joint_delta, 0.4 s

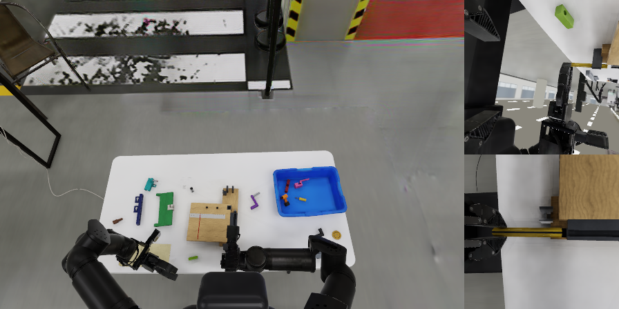R joints -50 -31 90 -118 -133 -2 -87, 229 0 44, 0 -1 -100, -4 -100 1, 16. L joints 91 132 21 -82 107 23 -81, 178 208 116, -39 -91 -13, 9 -18 98, 104. Camera 55 -30 1339, 49 2 -87, 1 -100 -2

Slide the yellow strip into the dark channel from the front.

R497505499515494504503484 L500500500500501500500500
